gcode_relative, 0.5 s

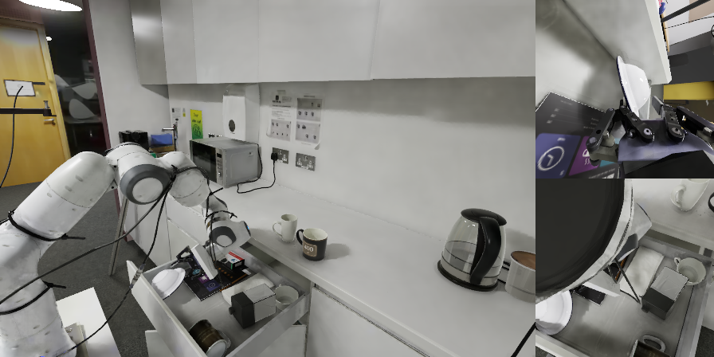R 425 122 -113, -69 49 -54, -26 53 81, 59. Camera 83 -775 578, 65 70 -30, 74 -67 2

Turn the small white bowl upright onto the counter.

G91 G1 X-9.9 Y-0.8 Z9.6 A5.2 B-6.0 C17.4 S47.5
